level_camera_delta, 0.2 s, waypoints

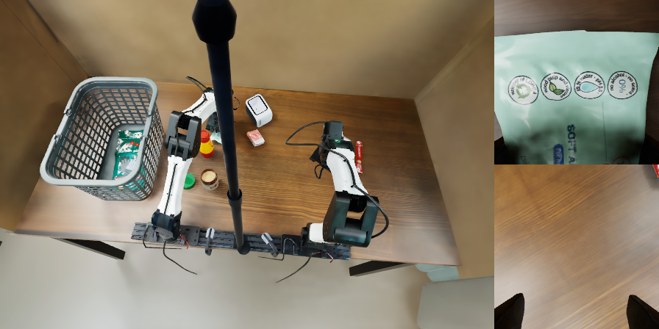R 318 864 468, 25 91 32, 78 0 -62, 69. L -101 974 677, 2 100 6, 96 0 -27, 67. Camera 988, 1 88 47, 100 -2 0

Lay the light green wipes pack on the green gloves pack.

R500500500500500500501 L500486500500500500490
